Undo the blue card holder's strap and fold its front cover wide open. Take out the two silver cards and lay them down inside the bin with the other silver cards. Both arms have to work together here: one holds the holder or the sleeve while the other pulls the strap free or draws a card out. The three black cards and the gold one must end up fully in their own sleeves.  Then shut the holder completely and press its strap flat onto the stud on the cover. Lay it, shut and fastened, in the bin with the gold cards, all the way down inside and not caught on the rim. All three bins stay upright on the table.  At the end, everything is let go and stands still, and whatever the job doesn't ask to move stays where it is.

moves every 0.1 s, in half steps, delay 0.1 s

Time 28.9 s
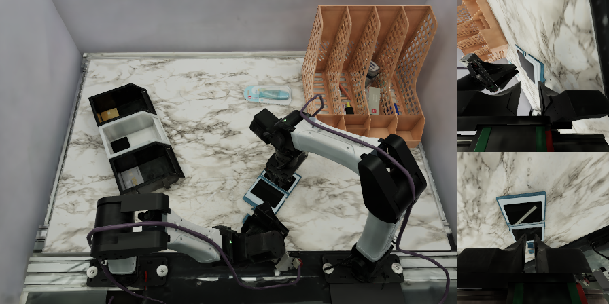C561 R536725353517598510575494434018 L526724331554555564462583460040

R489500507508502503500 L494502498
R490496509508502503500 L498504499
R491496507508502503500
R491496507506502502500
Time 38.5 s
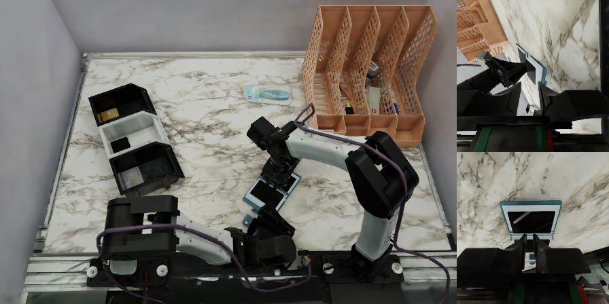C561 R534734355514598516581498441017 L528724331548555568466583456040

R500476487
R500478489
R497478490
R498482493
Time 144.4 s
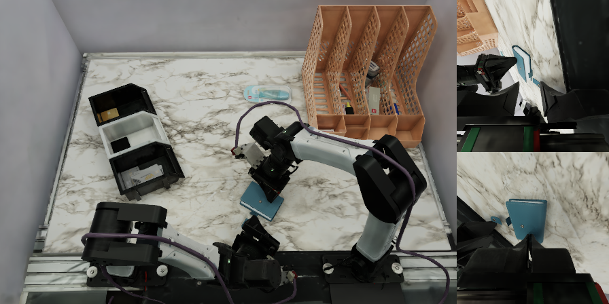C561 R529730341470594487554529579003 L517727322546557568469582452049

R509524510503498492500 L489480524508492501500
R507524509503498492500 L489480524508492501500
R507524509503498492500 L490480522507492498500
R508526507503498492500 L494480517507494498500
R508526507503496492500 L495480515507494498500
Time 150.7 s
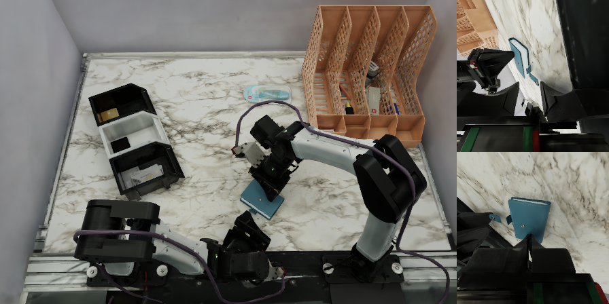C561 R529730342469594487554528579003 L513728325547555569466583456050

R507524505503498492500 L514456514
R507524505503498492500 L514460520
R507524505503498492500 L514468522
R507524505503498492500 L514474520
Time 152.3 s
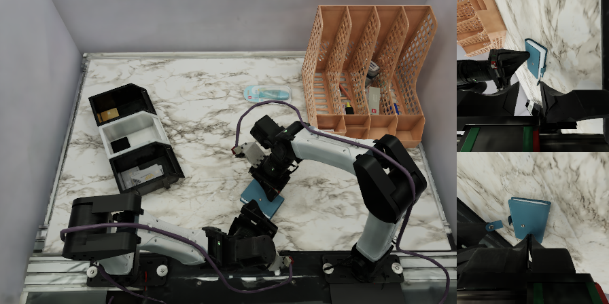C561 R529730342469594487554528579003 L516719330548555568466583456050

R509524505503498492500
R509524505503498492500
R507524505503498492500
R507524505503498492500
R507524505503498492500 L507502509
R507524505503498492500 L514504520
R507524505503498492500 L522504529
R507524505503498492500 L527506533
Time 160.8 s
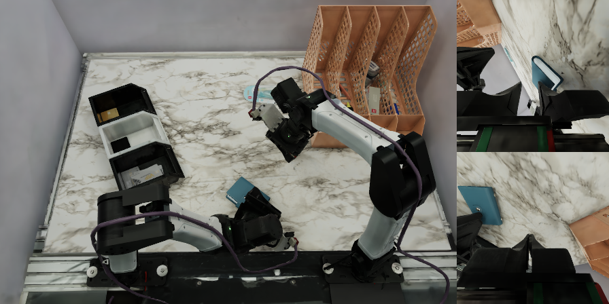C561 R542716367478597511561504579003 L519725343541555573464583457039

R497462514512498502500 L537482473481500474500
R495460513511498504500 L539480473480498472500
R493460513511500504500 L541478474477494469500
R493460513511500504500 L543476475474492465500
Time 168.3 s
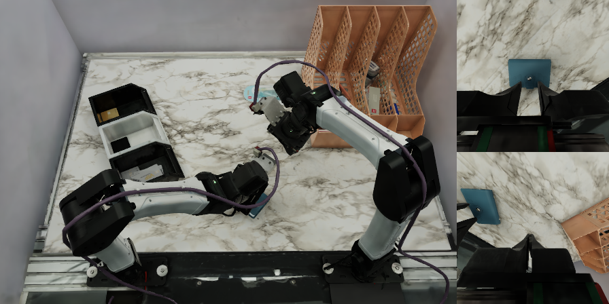C561 R542711370478596518559499580003 L512726342538579549577502437039

L503486503502504494500
L503490503
hold
hold
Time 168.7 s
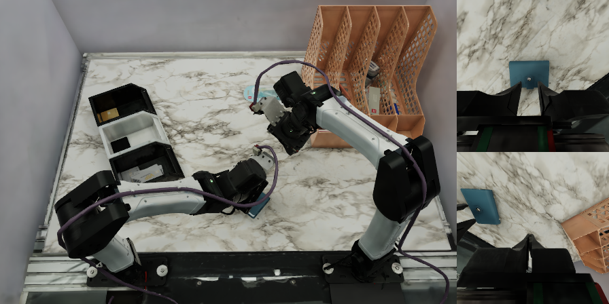C561 R542711370478596518559499580003 L512724342541577549576501435039

L498504499
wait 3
L499512504
L500520506
L500526506
L502530505
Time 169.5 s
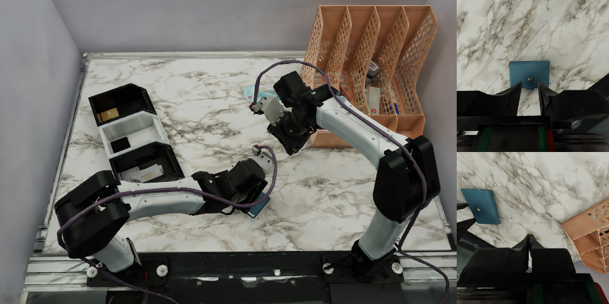C561 R542711370478596518559499580003 L512724343541577549576500435039

L503532503
L503532503
L503530503
L503528503
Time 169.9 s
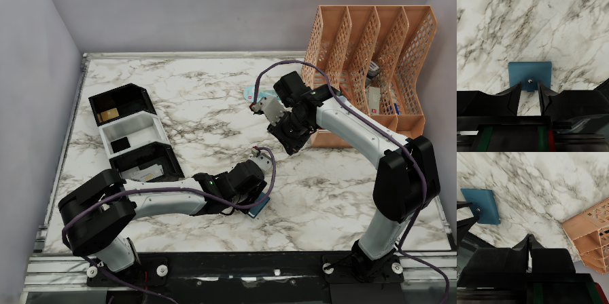C561 R542711370478596518559499580003 L512727344541576549576500435039

L502524501
L501520498
L500516500499500504461
L500514500499500504461
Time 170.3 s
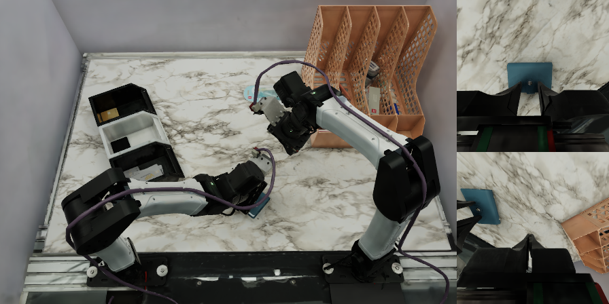C561 R542711370478596518559499580003 L513729344542576549576500435033

L499514497499500504473
L498514499499500504481
L498514499499500504481
L498514499499500504481
L498514499
L498514499
L498504499
L498496499
L497482497
L497468497
L494444494
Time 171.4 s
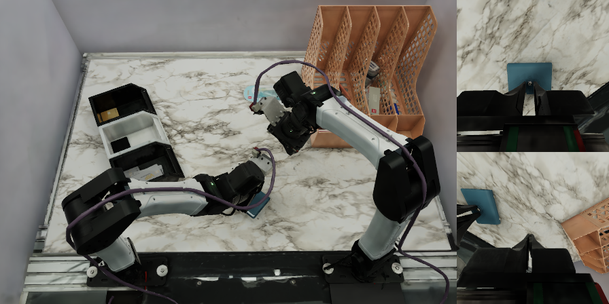C561 R542711370478596518559499580003 L513729344542576549576500435019

L491418490
L493394491
L497376490
L502400494502500494490
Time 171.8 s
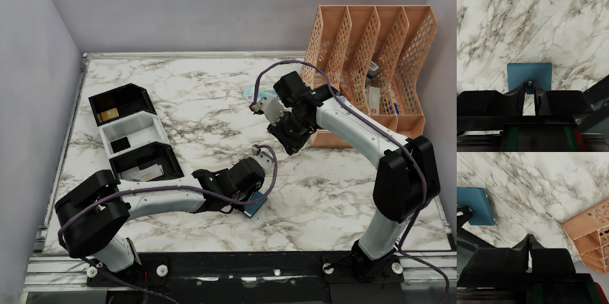C561 R542711370478596518559499580003 L511722343539579548576502435019

L500432494
L496464492
L498474493
L505468498
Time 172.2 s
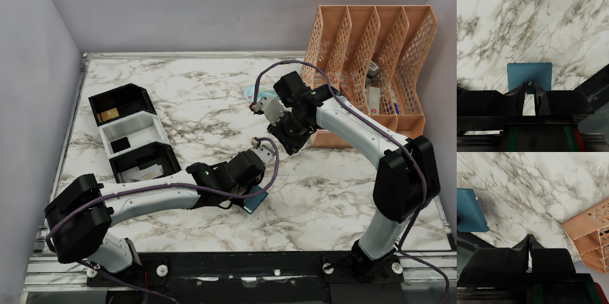C561 R542711370478596518559499580003 L510716342539579548576502435019

L509466499502500494490
L510466501505500493490
L510470501505500493490
L508480501504500495490
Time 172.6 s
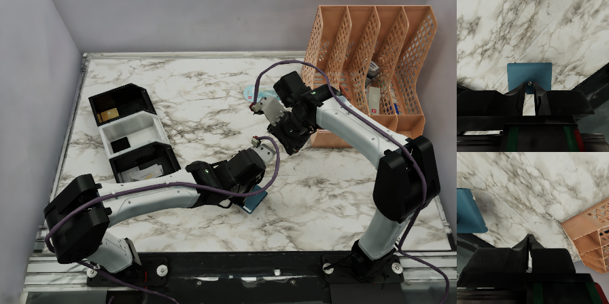C561 R542711370478596518559499580003 L510714342539579548576502435019

L504492499
hold
L499504502
L499504502
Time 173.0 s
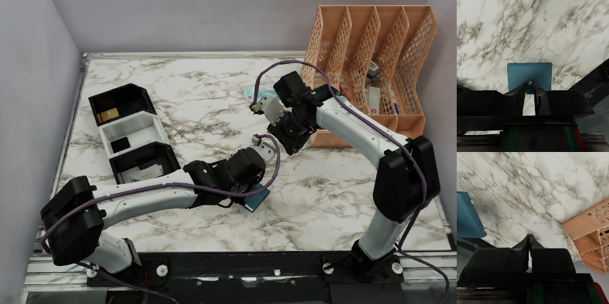C561 R542711370478596518559499580003 L511711342541577548576501435019

L499504502
L499504502
L499504502
L500504500
L500504500
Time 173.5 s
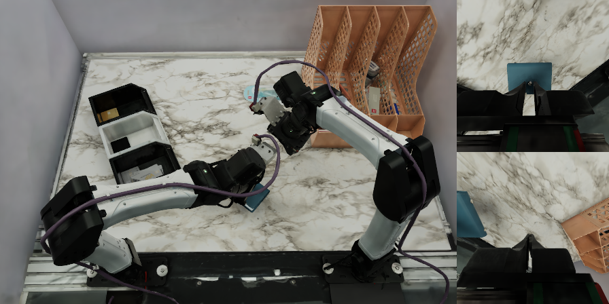C561 R542711370478596518559499580003 L511711342540577549576501435019

L500504500
L500504500
L484468486498488499490
L468432472498478499490
L444420485498468499490
L423416507499464497490
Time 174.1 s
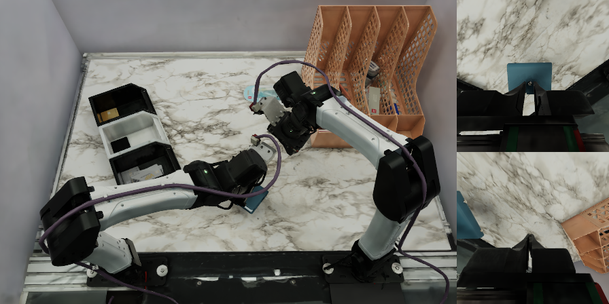C561 R542711370478596518559499580003 L510708340538578550579501439019

L423446520500468500490
L415482538496468505490
L416502547495472507490
L412506556496472505490
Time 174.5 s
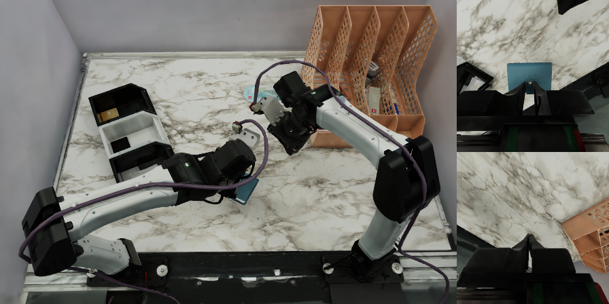C561 R542711370478596518559499580003 L501699343532577555587499451019

L432502542497482503490
L434504536497486503490
L432510536495488502490
L421514544494486504490
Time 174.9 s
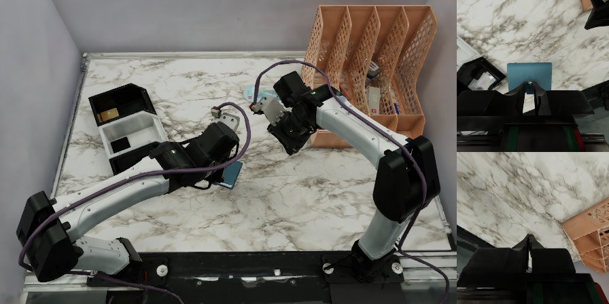C561 R542711370478596518559499580003 L492698352523577560593499464019

L436514531494490504490
L439516527495492502490
L439518529495492502490
L426518542495488502490
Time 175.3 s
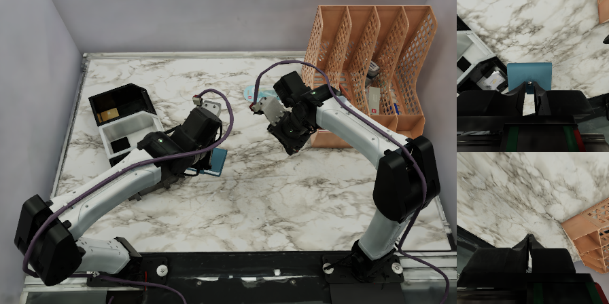C561 R542711370478596518559499580003 L483697359517577561597499474019

L440516532495492502490
L448516535496494501490
L450516540496494501490
L439516553496490499490
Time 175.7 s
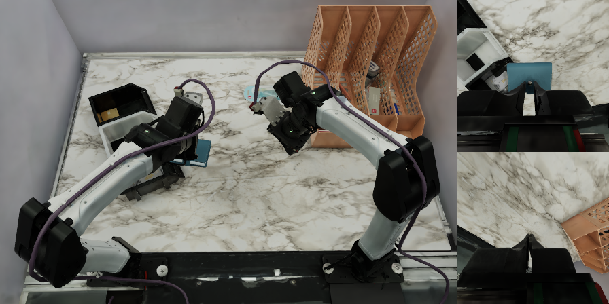C561 R542711370478596518559499580003 L472698365510578561599500484019

L451514544498492499490
L456506546501494498490
L458498553501494496490
L447496566501488496490
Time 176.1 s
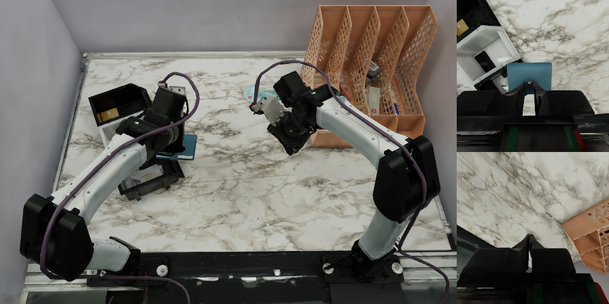C561 R542711370478596518559499580003 L463701371504580560600501493019

L455496556503490497490
L457496555503492497490
L455496554503492497490
L441496566503488497490
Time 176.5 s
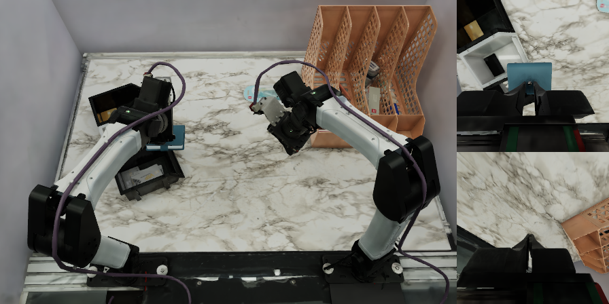C561 R542711370478596518559499580003 L455701379498581559600501502019

L451496555503492499490
L454498554503492499490
L453496556503492497490
L439496565503486497490
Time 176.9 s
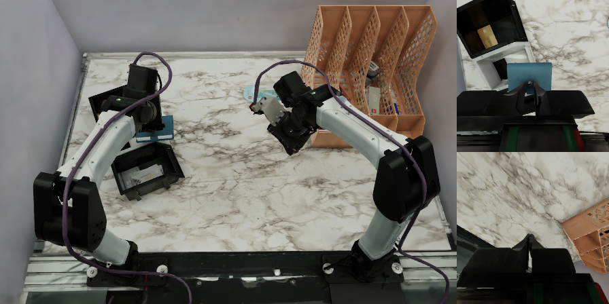C561 R542711370478596518559499580003 L447701386493581559599501511019

L448498552503490499490
L450498552503490499490
L451498555503490499490
L434496566503486499490
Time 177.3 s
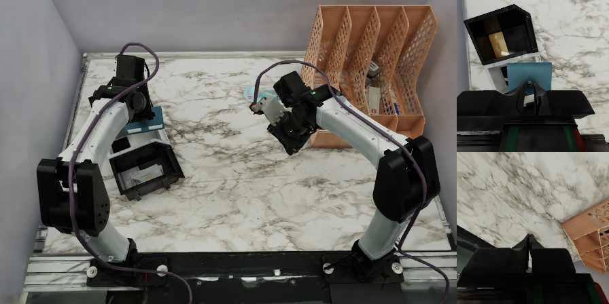C561 R542711370478596518559499580003 L439701394488581558598501520019

L445500548501488498490
L444504544499488497490
L444504544498488499490
L437502552498486499490
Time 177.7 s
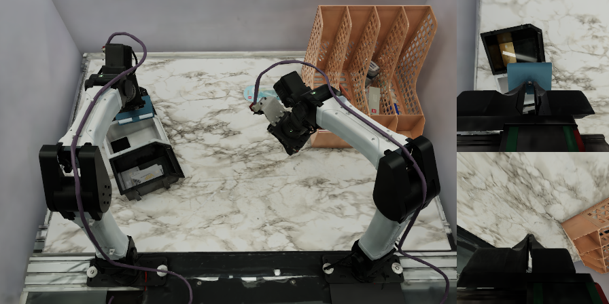C561 R542711370478596518559499580003 L430701402483580557596501528019

L441506541498486499490
L450508529496488499490
L459506520494488498490
L460502522496488499490
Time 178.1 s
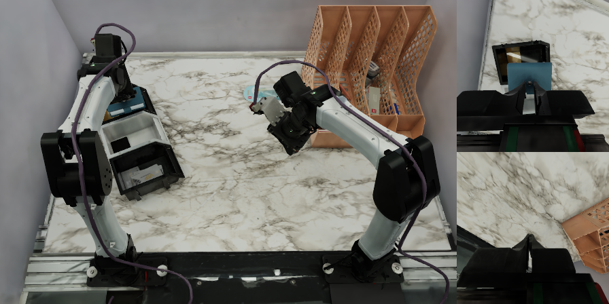C561 R542711370478596518559499580003 L423701410479580556594501534019

L459504520496488499490
L462508512496490499490
L468508508496492499490
L472506507496492499490
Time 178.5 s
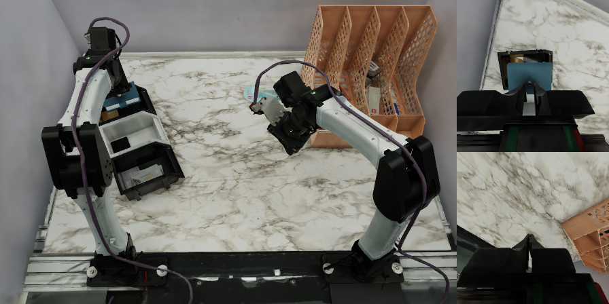C561 R542711370478596518559499580003 L418701414477580555592500539019

L474504508496492499490
L474504508498492499490
L472506507498492499490
L475508500496494499490
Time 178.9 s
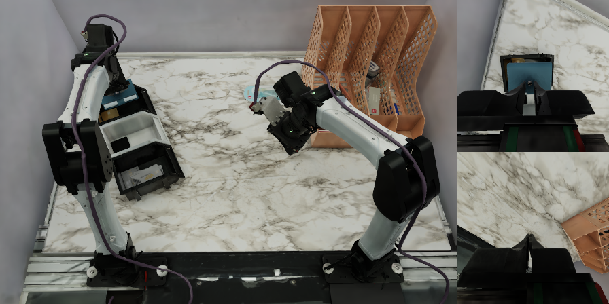C561 R542711370478596518559499580003 L417701416475580554591500541019

L479506499
L484504497
L487504495
L486504497
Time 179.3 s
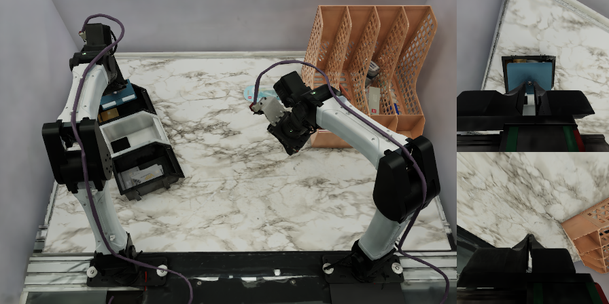C561 R542711370478596518559499580003 L415701416475581554591501542020

L488504498
L492504497
hold
hold
